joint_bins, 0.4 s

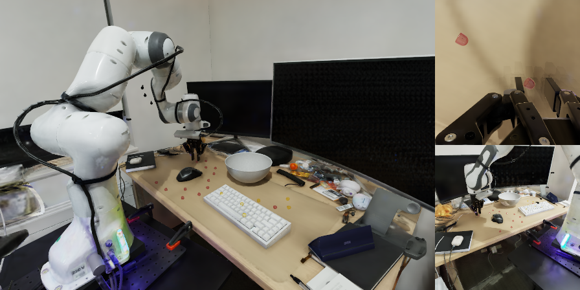R joints 14 39 5 -104 -6 143 6, 615 199 27, -1 0 -100, -26 97 0, 31. Camera -217 -560 503, 76 56 -34, 58 -81 -4

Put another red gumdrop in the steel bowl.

128 128 128 126 128 130 128 90
